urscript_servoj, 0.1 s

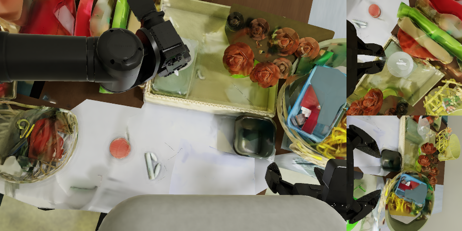R joints 37 -8 -3 -160 -5 82 7, 272 -221 182, 57 10 -81, 16 -99 -1, 92. L joints -67 44 -93 -110 155 -26 69, 433 114 162, 16 -5 -99, 67 -72 15, 8. Camera 161 43 955, 19 5 -98, 27 -96 0
servoj([0.6418, -0.1452, -0.0462, -2.7936, -0.0861, 1.4237, 0.1157]) # right
rq_move(0) # right
servoj([-1.1776, 0.7720, -1.6313, -1.9227, 2.7010, -0.4483, 1.1956]) # left
rq_move(233) # left

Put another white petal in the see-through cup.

servoj([-1.2079, 0.7327, -1.6286, -1.8004, 2.7038, -0.3585, 1.1717]) # left
rq_move(255) # left
